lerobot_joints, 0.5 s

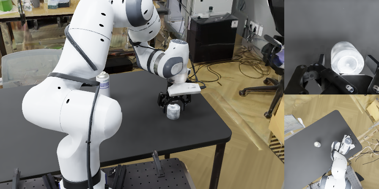R joints -29 42 -14 -110 18 148 -56, 453 -414 25, -1 0 -100, -3 100 0, 87. Camera -635 -54 836, 83 -16 -53, -19 -98 0
{"j1.pos": -28.5, "j2.pos": 41.9, "j3.pos": -13.8, "j4.pos": -109.7, "j5.pos": 17.5, "j6.pos": 148.0, "j7.pos": -56.2, "grip.pos": 100}

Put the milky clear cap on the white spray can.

{"j1.pos": -28.4, "j2.pos": 41.0, "j3.pos": -13.8, "j4.pos": -110.8, "j5.pos": 17.5, "j6.pos": 148.5, "j7.pos": -56.3, "grip.pos": 100}
